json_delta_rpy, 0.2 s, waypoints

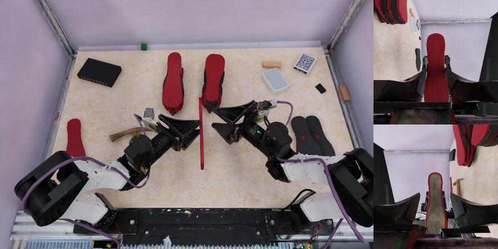R 277 -52 202, 72 70 0, 0 0 -100, 87. L 246 17 199, 72 -70 0, -1 -1 100, 55. Camera -165 15 956, 49 3 -87, 1 -100 -3

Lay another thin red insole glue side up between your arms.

{"right": {"position": {"x": 0.8, "y": 5.7, "z": -1.2}, "grip": 0.92}, "left": {"position": {"x": 0.0, "y": -0.1, "z": -0.3}, "rotation": {"roll": 0.1, "pitch": 0.1, "yaw": 0.0}, "grip": 0.34}}
